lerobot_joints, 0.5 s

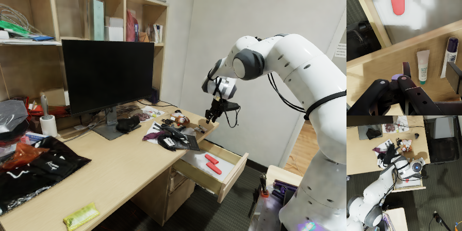R joints -21 55 -29 -87 47 140 -49, 513 528 77, 4 18 -98, -92 39 3, 48. Camera -580 163 603, 78 47 -42, 55 -83 11
{"j1.pos": -21.1, "j2.pos": 55.2, "j3.pos": -29.4, "j4.pos": -86.8, "j5.pos": 47.4, "j6.pos": 140.1, "j7.pos": -49.2, "grip.pos": 55}

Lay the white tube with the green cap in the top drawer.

{"j1.pos": -22.2, "j2.pos": 64.9, "j3.pos": -30.8, "j4.pos": -68.6, "j5.pos": 41.3, "j6.pos": 131.9, "j7.pos": -37.2, "grip.pos": 55}
